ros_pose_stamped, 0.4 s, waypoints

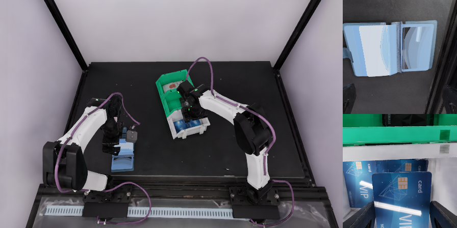R 342 -62 80, 18 2 -98, 28 -96 4, 53. L 188 273 114, -15 -1 -99, -99 -6 15, 86. Camera -170 11 970, 51 3 -86, 2 -100 -2
right_pose: {position: {x: 0.3415, y: -0.0615, z: 0.0802}, orientation: {x: 0.985, y: 0.145, z: 0.091, w: 0.005}}
right_gripper: {position: 0.0529}
left_pose: {position: {x: 0.1880, y: 0.2726, z: 0.1140}, orientation: {x: 0.727, y: -0.682, z: -0.053, w: 0.053}}
left_gripper: {position: 0.0864}

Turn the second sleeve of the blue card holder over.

right_pose: {position: {x: 0.3356, y: -0.0519, z: 0.1422}, orientation: {x: 0.968, y: 0.186, z: 0.155, w: -0.064}}
right_gripper: {position: 0.0515}
left_pose: {position: {x: 0.1963, y: 0.2283, z: 0.1383}, orientation: {x: 0.810, y: -0.558, z: -0.013, w: 0.179}}
left_gripper: {position: 0.0866}
